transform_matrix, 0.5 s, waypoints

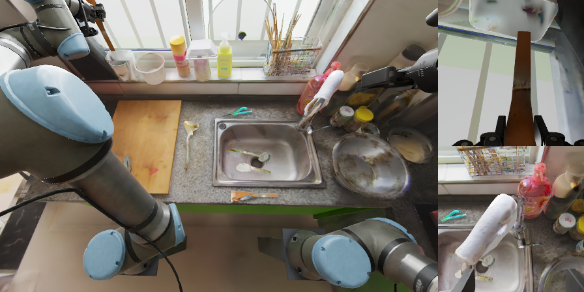R 376 -369 609, 52 1 -85, 0 -100 -1, 88. L 787 491 542, 73 13 -67, -22 97 -5, 31. Camera 51 -1 941, 44 2 -90, 2 -100 -2
right matrix: 0.854 0.002 0.520 0.376 -0.001 -1.000 0.006 -0.369 0.520 -0.006 -0.854 0.609; gripper: 0.088
left matrix: -0.649 -0.224 0.727 0.787 -0.185 0.973 0.135 0.491 -0.738 -0.047 -0.673 0.542; gripper: 0.031

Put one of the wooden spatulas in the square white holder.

left matrix: -0.651 -0.225 0.725 0.787 -0.186 0.973 0.135 0.491 -0.736 -0.048 -0.676 0.485; gripper: 0.000
